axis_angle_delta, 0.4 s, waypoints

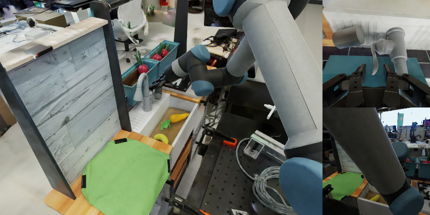R 703 -340 108, 71 10 -69, -13 99 0, 34. Camera 259 379 663, 38 -67 -63, -87 -49 0

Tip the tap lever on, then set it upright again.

position: 0.5 0.3 -1.1; rotation: -0.48 -0.79 -0.38 0.1; gripper: 1.4
